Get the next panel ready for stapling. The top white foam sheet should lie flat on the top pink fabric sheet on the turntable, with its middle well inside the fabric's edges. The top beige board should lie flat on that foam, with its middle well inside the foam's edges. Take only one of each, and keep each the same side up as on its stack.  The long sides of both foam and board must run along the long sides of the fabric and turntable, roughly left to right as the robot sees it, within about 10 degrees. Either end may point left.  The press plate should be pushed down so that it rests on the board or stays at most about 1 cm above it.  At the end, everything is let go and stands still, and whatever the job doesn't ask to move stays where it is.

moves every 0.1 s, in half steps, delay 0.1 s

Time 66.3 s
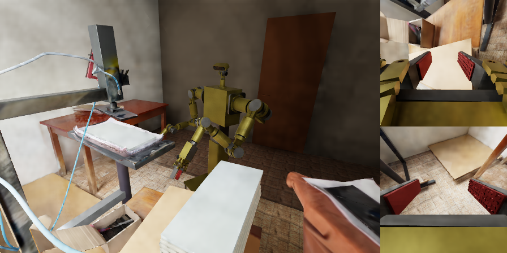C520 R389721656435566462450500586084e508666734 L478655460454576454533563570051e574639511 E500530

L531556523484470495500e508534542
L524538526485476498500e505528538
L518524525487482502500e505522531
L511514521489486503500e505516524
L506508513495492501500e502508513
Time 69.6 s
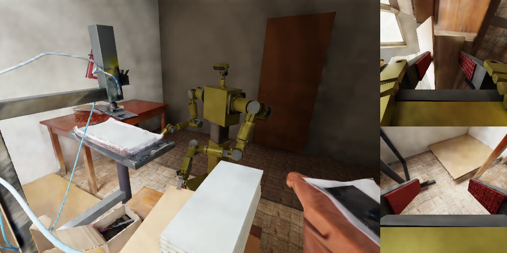C520 R389721657435566462450500586084e508666734 L485679466476544414512590542053e579652525 E500530

L522502513
L519504511
L517502510
L517502510
L515502509
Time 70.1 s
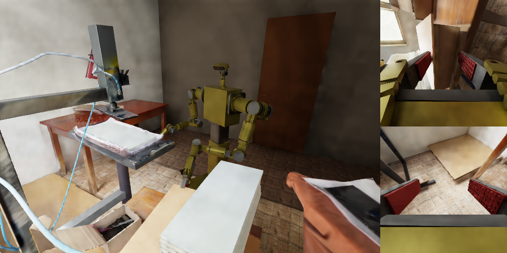C520 R389721657435566462450500586084e508666734 L490679469476544414512590542054e583654526 E500530

L512502507
L510502506
L507502504e505508515
L502488504484500504495e508510519
L502476504470498508495
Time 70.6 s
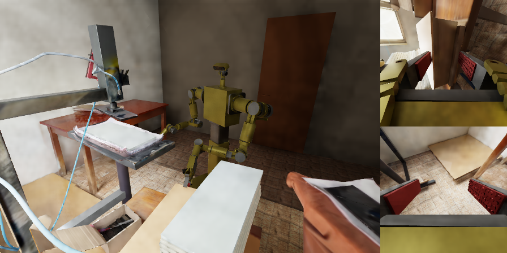C520 R389721657435566462450500586084e508666734 L493678470476541412511591540053e585656527 E500530

L501488503482500503495
L501486503481500505495
L501474503469500509495
L501488503481502505495e507508516
Le507508516
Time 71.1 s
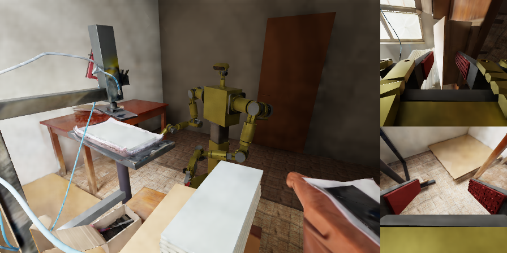C520 R389721657435566462450500586084e508666734 L493673471474518405505598518043e586657529 E500530

hold
hold
hold
L496500488493490500490
L493500480485484502490
L493498484486488503494
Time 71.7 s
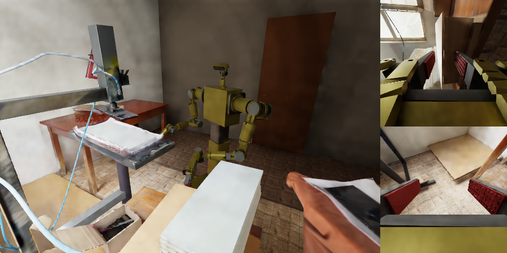C520 R389721656435566462450500586084e508666734 L493674469478514403504599513035e584657532 E500530

L492500486487488502490
L491498483487488502490
L491498483488488500493
L496498488491492499500
L497496498497498501481
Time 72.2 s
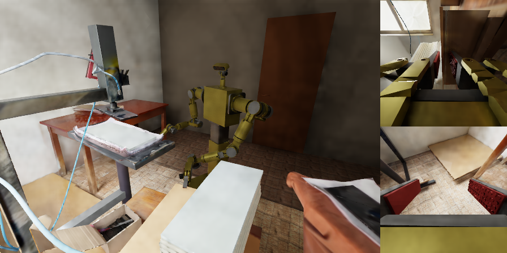C520 R389721656435566462450500586084e508666734 L492674465489502401502600502019e572651536 E500530

L498500499500500500480
L500502500500500500490
hold
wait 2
L500488500
L500476500
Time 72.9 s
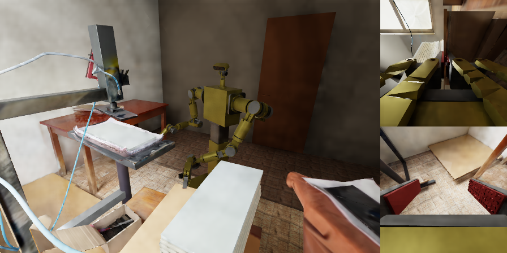C520 R389721656435566462450500586084e508666734 L491672465489501401501600500003e571650536 E500530

L500474500
L500474500
L500472500
L500480500
L498492499
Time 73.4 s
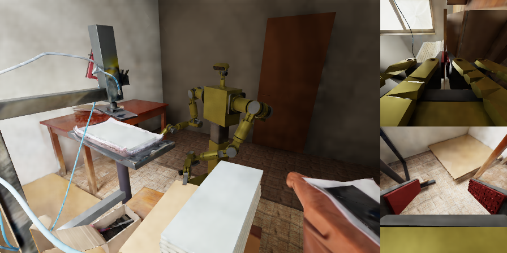C520 R389721656435566462450500586084e508666734 L492666465490502401502600501003e572651535 E500530

hold
hold
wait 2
L500496507e502502504
L496484526501504503497e511510509
L496470546501510505497e526520515
